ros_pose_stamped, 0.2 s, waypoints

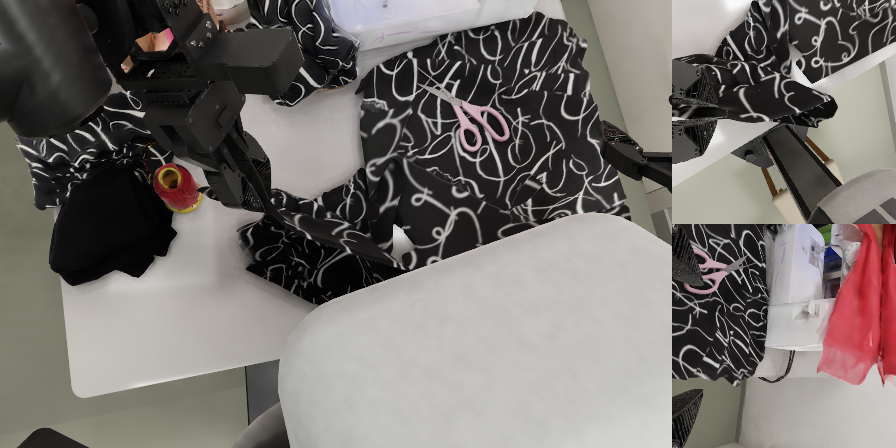R 376 -344 188, 78 21 -59, 26 -96 1, 92. L 283 131 240, -48 -28 -83, -84 43 34, 9. Camera 145 56 824, 17 -1 -98, -8 -100 0
right_pose: {position: {x: 0.3762, y: -0.3436, z: 0.1877}, orientation: {x: -0.883, y: -0.120, z: -0.451, w: 0.057}}
right_gripper: {position: 0.0924}
left_pose: {position: {x: 0.2827, y: 0.1313, z: 0.2402}, orientation: {x: 0.533, y: -0.794, z: -0.018, w: 0.291}}
left_gripper: {position: 0.0091}

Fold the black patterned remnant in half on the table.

left_pose: {position: {x: 0.2952, y: 0.1296, z: 0.2318}, orientation: {x: 0.534, y: -0.792, z: -0.025, w: 0.295}}
left_gripper: {position: 0.0000}
